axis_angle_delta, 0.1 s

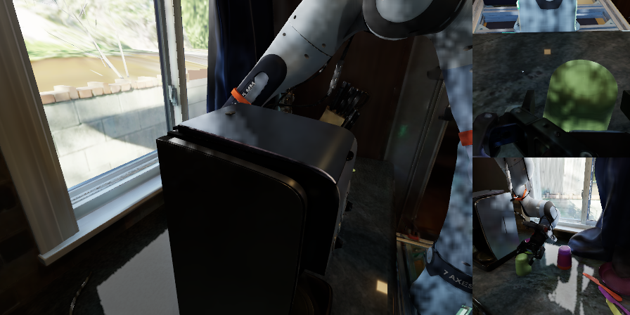R 316 0 54, -87 9 -48, 10 99 -1, 88. Camera 240 538 446, 41 -83 -39, -90 -44 0

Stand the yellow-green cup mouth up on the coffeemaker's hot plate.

position: -0.4 0.1 -0.4; rotation: 0.00 -0.90 0.44 1.0; gripper: 8.4
